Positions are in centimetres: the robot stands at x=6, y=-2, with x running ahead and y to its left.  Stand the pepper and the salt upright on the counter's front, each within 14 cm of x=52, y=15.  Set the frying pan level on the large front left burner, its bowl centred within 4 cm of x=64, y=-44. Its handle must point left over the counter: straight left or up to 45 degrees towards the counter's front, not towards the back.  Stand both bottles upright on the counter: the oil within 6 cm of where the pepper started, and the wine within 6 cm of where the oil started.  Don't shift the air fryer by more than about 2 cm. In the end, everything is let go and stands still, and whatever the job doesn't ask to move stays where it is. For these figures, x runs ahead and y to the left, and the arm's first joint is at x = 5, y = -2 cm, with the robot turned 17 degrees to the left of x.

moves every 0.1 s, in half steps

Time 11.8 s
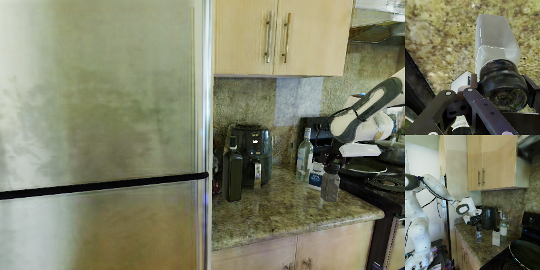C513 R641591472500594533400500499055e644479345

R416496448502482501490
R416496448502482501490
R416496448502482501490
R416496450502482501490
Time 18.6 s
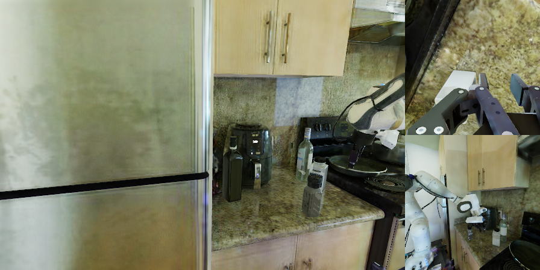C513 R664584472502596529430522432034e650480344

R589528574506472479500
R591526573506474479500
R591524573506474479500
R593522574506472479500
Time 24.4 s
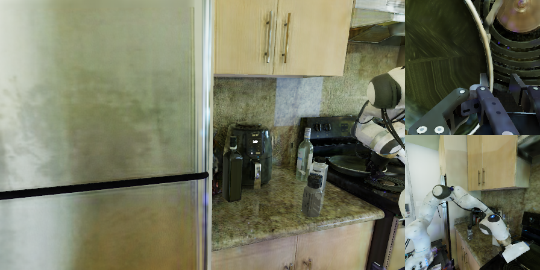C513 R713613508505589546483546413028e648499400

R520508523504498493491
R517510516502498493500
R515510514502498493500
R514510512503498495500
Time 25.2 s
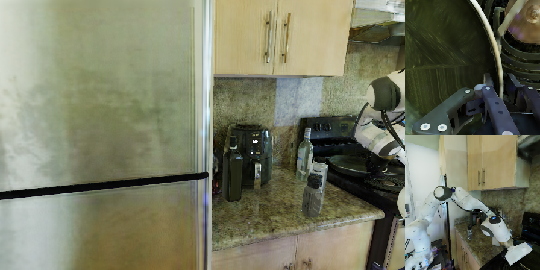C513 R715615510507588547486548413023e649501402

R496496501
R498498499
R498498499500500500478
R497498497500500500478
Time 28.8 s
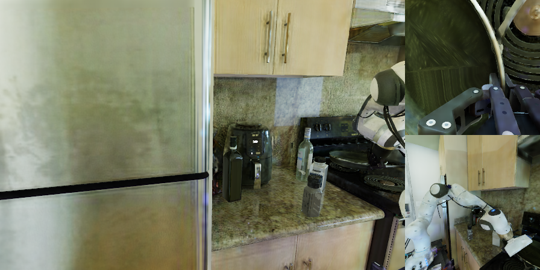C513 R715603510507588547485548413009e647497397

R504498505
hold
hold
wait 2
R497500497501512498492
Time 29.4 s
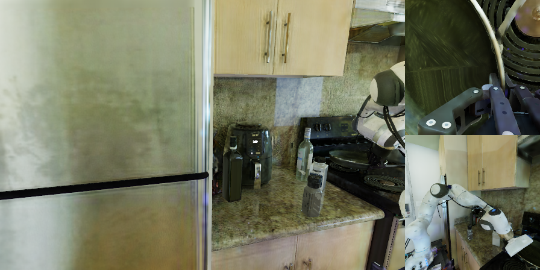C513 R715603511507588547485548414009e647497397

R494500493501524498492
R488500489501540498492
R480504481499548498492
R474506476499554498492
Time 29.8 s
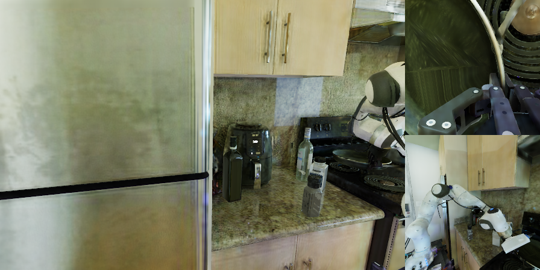C513 R715602511515587547473549417009e644497398

R473506473499556498492
R477504471501556496492
R483502470501558496492
R487502470500558494492
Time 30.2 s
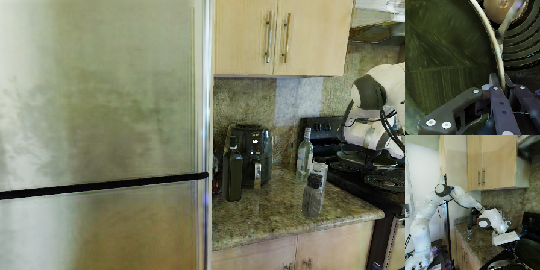C513 R711603509526588540451548428009e634498399

R491502469500558494492
R495502470500558492492
R497502470498558492492
R499500469498558492492e409546517
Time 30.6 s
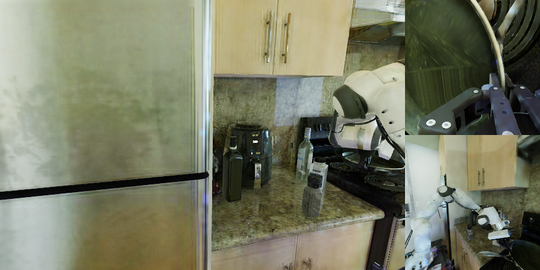C513 R707603506537588531430548447009e620502401

R503498470497558490492e413550517
R507494473497558490492
R510492476497558490492
R510488478497558489492
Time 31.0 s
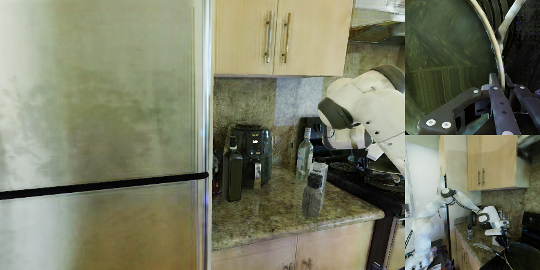C513 R704605503543588519417547469009e610508403

R511486480496558487492
R512484478494558487492
R512484478494558485492
R517492478494550485492
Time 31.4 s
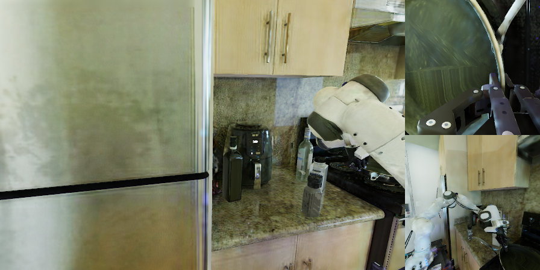C513 R701605502546589507412546489009e604515405

R519502480494542485492
R523514480494528487492
R526518482494518487492
R528518483493510490492
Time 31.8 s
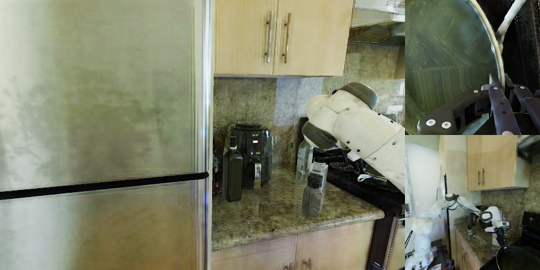C513 R701609501549587499413549502009e601522408

R526516484494506493492
R523514487496506495492
R524512489497504497492
R524512491499504496492
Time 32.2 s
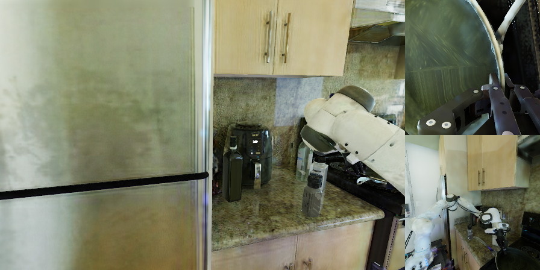C513 R701612500550586497414550503009e600524409

R524512491499504496492
R525512493498504494492
R525506493498504494492
R525502493498504494492e508504506
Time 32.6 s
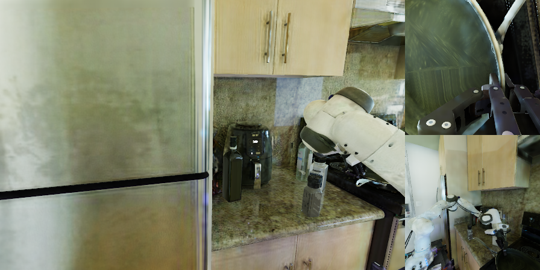C513 R701614500550586497414550503009e600525410

R525502493
R524500491
R524498489
R524498489
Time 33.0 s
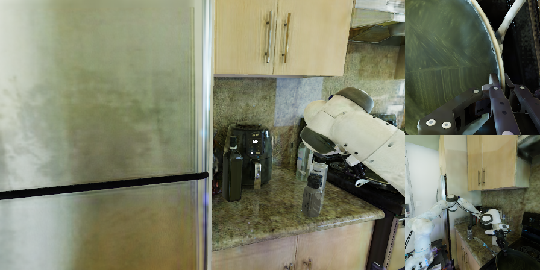C513 R702614500551586496414551504009e601525410

R521498487
R516498491
R509498495499500498523
R501498498500500500523
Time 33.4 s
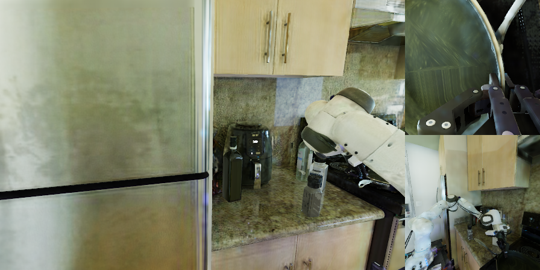C513 R705614500552585495415553504014e602525411

R498498499500498500522
R490508495499500504513
R487514491
R487514491
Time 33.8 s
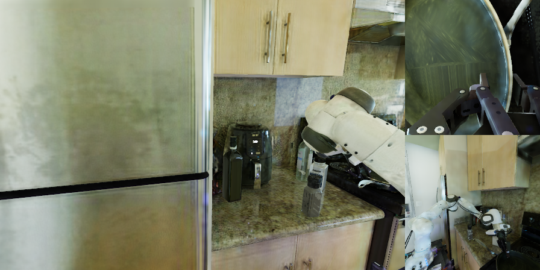C513 R706612500554584496416554503032e602525411

R487514491
R487514491
R489510491
R491506492
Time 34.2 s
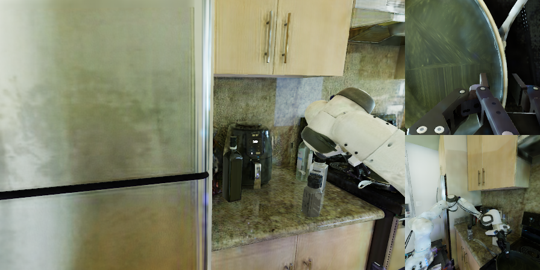C513 R705614500553585495415553503032e602525411

R494502493
R494500495
R495498497
hold
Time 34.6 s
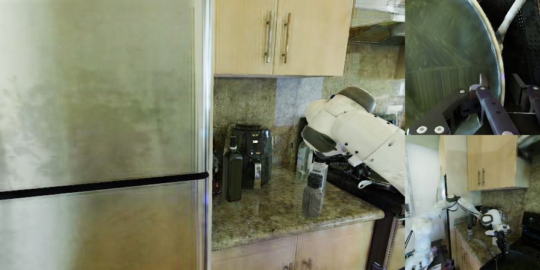C513 R704614499551586495414552504032e602524410

hold
hold
hold
hold
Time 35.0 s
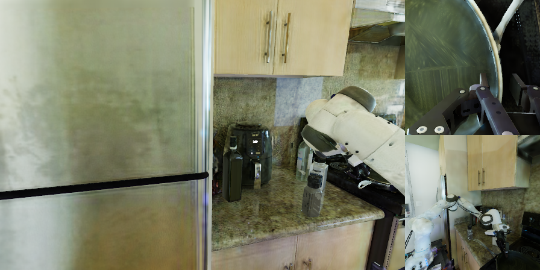C513 R703614499551586496414551504032e602524410

R504500501
hold
R504500501
R504500501
R486470502
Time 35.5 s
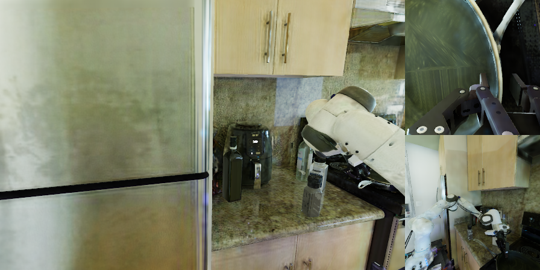C513 R703614499551586496414551503032e601524410

R468442505
R448420507502502501540
R430408510506502507540
R422416513510502514540
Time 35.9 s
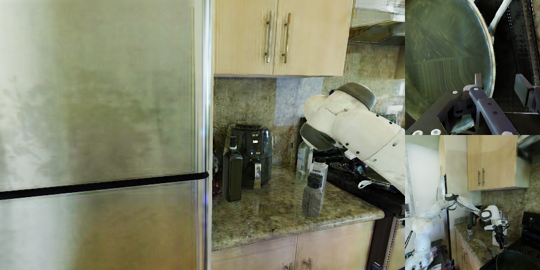C513 R697604500550587497413550503049e598521406

R422426511514504519540
R424438510518504524535
R421446509521506527526
R419448509523506529517
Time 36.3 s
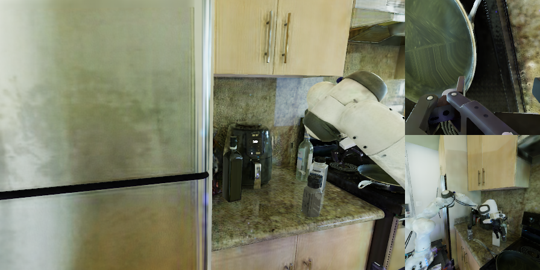C513 R686595503541591505409541506085e598512399

R417448510524506530508e528422440
R416446511524504530500e532424438
R414446513524504530500
R413446517526502532500
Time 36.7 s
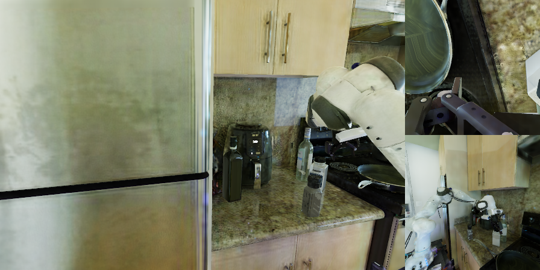C513 R676588505529595513405529508089e600504393

R415450521526502532500
R440464516519504521500
R444470517518502520500
R451474519517504516500
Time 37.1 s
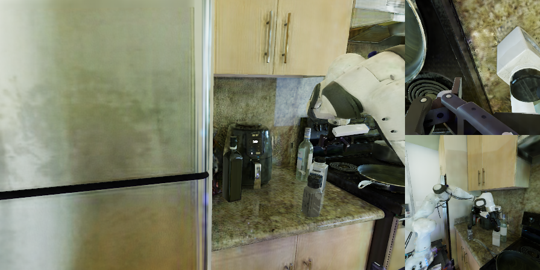C513 R665582507515596522401513509089e605497386

R452476521517504516500
R463480517514504511500
R469480515513504509500
R475482514512504507500
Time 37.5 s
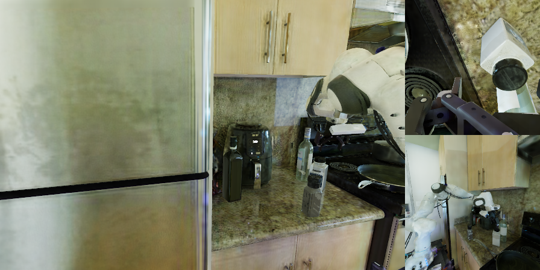C513 R659580509508596527401506508089e607495383

R477482515512504507500
R479484513512504505500
R481484512510502505500
R481484512510502505500e516486485
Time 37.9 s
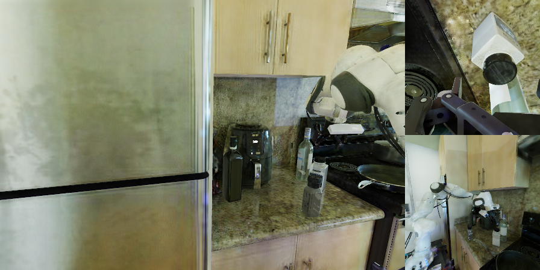C513 R656579510505595530400502508089e608493382

R481484514510502505500
R483486513509502503500
R487488512507504502500
R490492509506504500500
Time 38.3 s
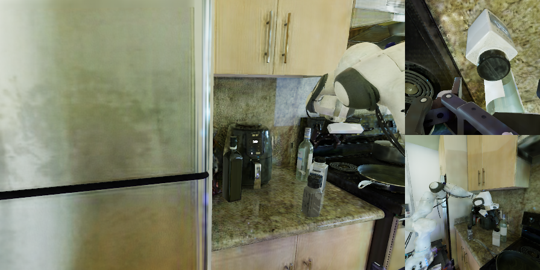C513 R654577511502595532400500507089e609492381

R495494510506504500500
R497494509506504498500
R498494509506504498500
R498494509504504499500
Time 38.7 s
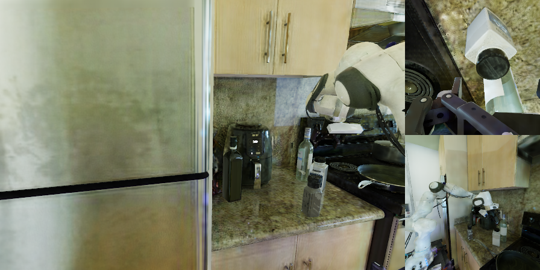C513 R654577511502594533400500507089e609492380

R498496507
R497498505
hold
hold
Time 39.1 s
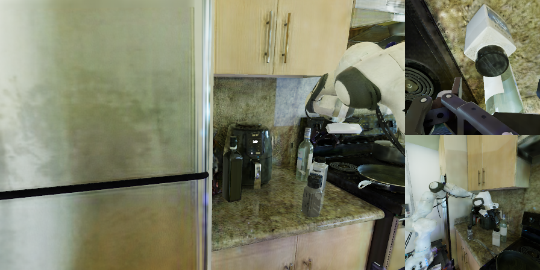C513 R653577512503594534400500509089e609492380

hold
hold
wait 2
R502526508
R500554515
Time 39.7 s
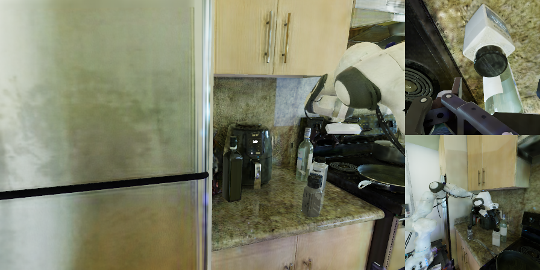C513 R653578512503594534400500509089e609492381

R501578523
R506594527
R514596531
R520592532
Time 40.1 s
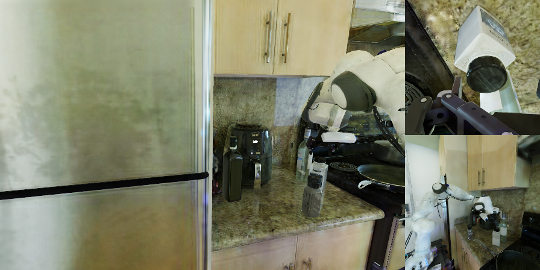C513 R651589515501594534401498510089e610495386

R522576531500498494500
R521550527500498494500
R517528522501496496500
R514514519
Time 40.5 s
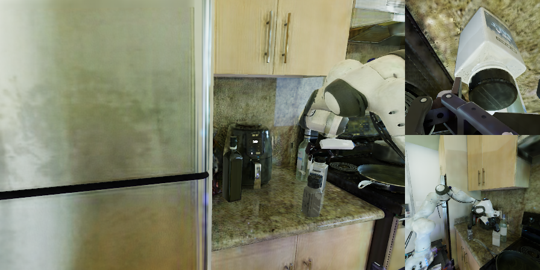C513 R651596517503594534401499511089e608498390

R513510517
R515510514501496498460
R514510512499496498460
R514512511499496496460
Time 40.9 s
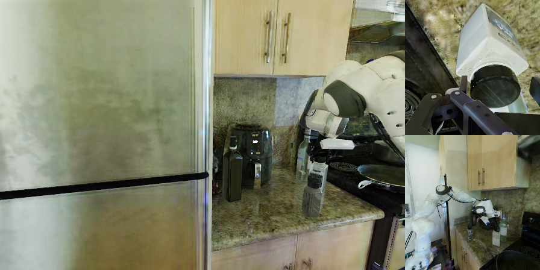C513 R653596518503594535401499510071e608499391

R509510508499498496460
R501508504498498499460
R496504501498498501460
R495504497498500501460
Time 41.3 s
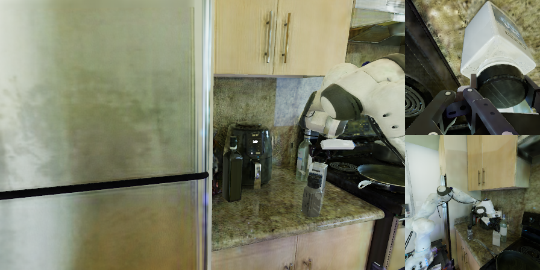C513 R654597519504594535400501509055e607500392

R496504495498500501460
R496504493498500501460
R496504493
R496504493
R496504493
R496504495
R496470495
R496434495
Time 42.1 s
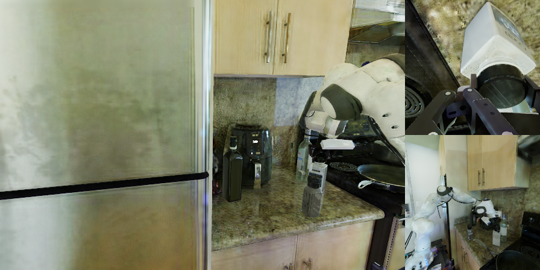C513 R653596519503594534400500509055e607500392

R496434495e517472472
R503436503e518474476
R505444509506504500490
R507448510507504502490
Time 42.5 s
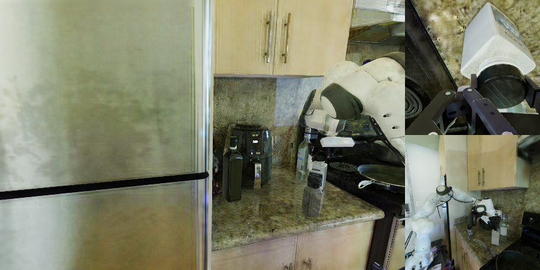C513 R652595517503595531400501507055e607500391

R509448510507504502490
R509448510507504502490
R507452510507504502490
R502464506507502502490
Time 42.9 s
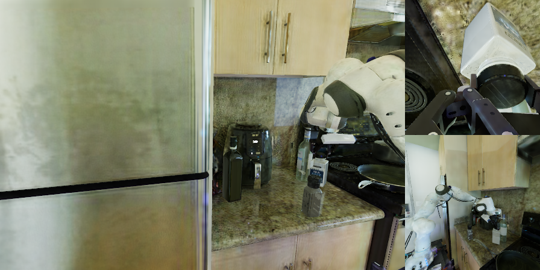C513 R654591518504595532400501509055e608498390

R497482503
R494496502
R496508499
R499512498
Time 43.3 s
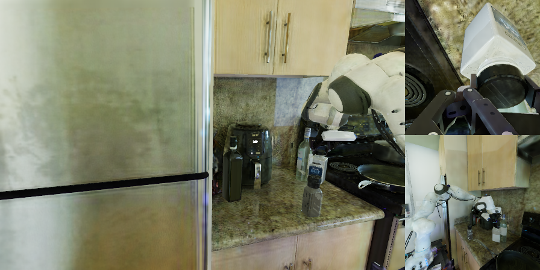C513 R653587519502594534400499509055e610496389

R504514499
R506510500
R507508502
R506504505
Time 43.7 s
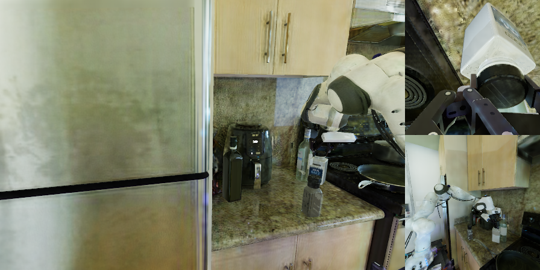C513 R653588518503594534400500509055e609497388

R503502503
R501500504
hold
hold
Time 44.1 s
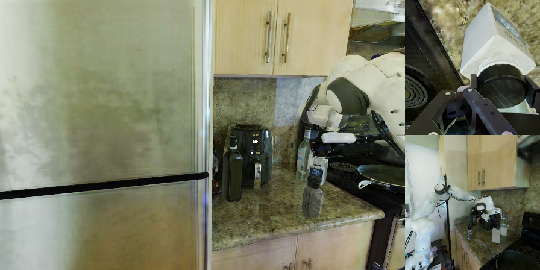C513 R653589518504594534400501509055e609497389

hold
hold
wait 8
R476496488499494502490
R449490478499486502490
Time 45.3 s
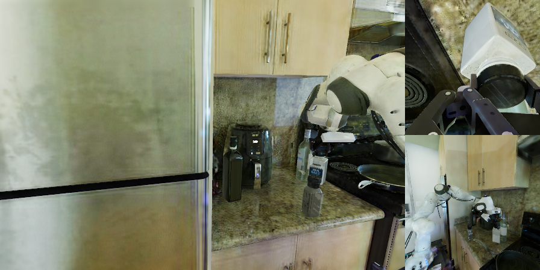C513 R652588519504594535400501508055e609497388

R425484466499480502490
R410480452499474502490
R407480440499472502490
R411482433499472502490
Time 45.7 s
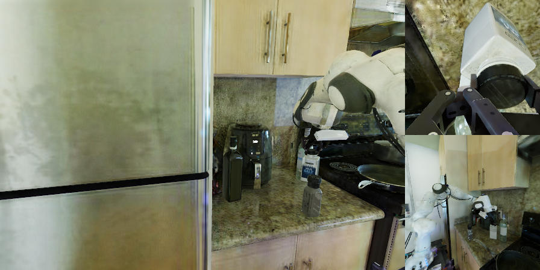C513 R640585516502594535400502499055e607494382

R416486429499470504490
R418490426499470504490e559446426
R418494426497470505490
R416498427498470507490
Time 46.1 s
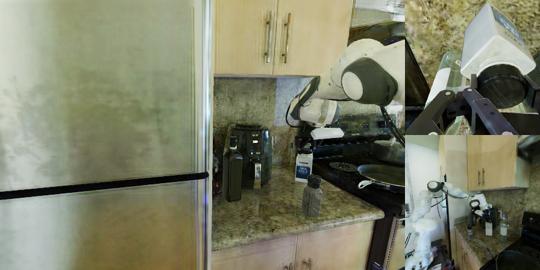C513 R628582508498594535401503486055e609489373

R416500427498470507490
R416504427498470507490
R418508426498470507490
R418512426497470505490
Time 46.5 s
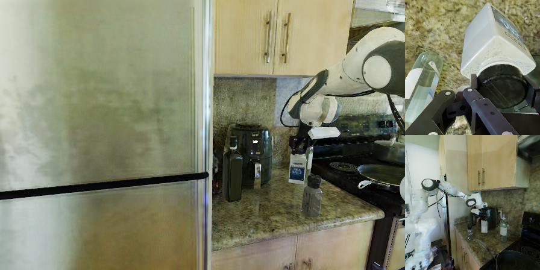C513 R617580501493594534403501476055e614485365

R422516427499470502490
R426516428501468502490
R430516427500470500490
R436514425502470499490
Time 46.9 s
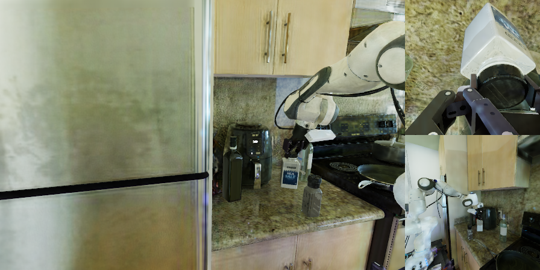C513 R602581490485594531408498461055e614483357

R443514421501472498490
R446514418503472495490
R450516415503472495490
R453516412502472493490
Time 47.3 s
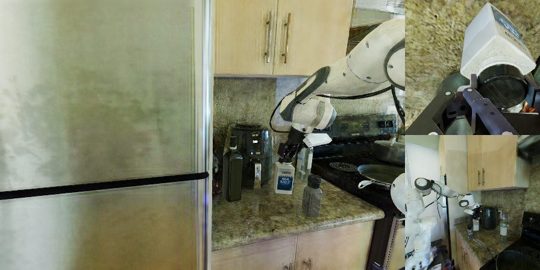C513 R593583481481594530413498451055e611484350

R456516409501472496490
R458516408501472496490
R462516407501472496490
R466514408503470495490
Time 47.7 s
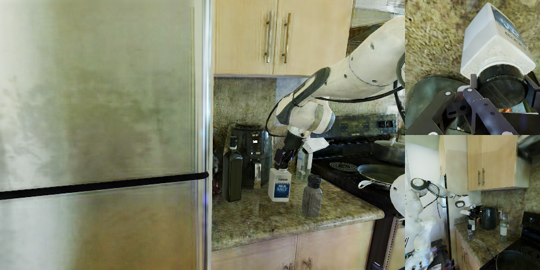C513 R584586469478594527420498441055e608485341

R473514404503468497490
R480512399503468497490
R509510403503470497490
R533506415503472497490
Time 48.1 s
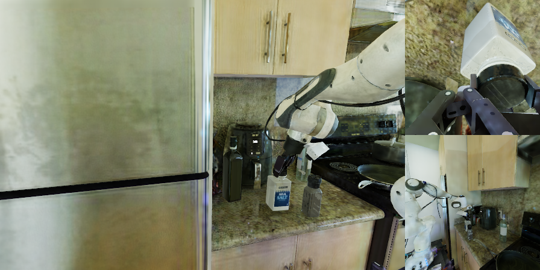C513 R579589455475594523430499428055e608487330

R543502435504478499490
R542512452504484499490
R531520466502488501490
R523528472502490501490
